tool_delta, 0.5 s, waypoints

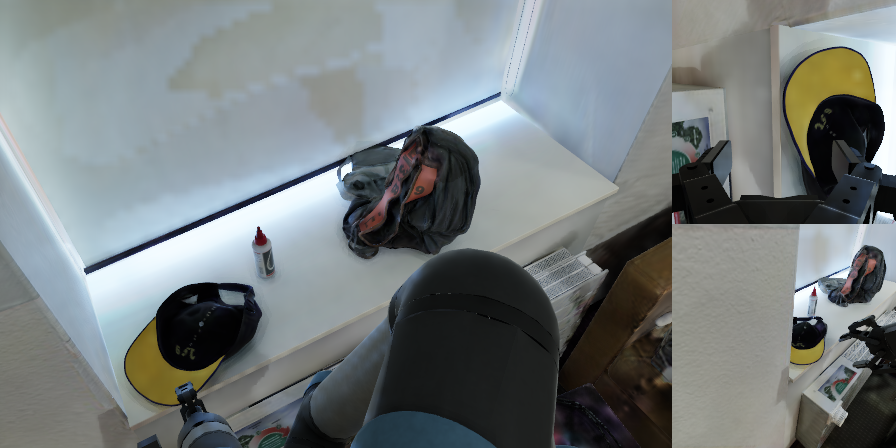R -232 826 351, -36 72 59, -34 -69 64, 69. Camera 933, -1 73 68, 100 1 0

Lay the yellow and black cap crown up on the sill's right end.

R499498580468496466457
